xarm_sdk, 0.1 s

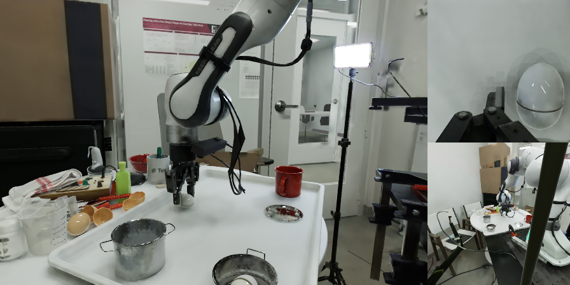R 678 -84 27, -3 1 -100, 7 100 1, 63. Camera 330 511 309, 39 -90 -17, -92 -40 0
arm.set_servo_cartesian([678.5, -84.0, 26.9, 179.4, -1.6, 176.3])
arm.set_gripper_position(615)

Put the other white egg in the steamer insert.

arm.set_servo_cartesian([680.2, -83.5, 26.8, 180.0, -0.4, 174.8])
arm.set_gripper_position(227)
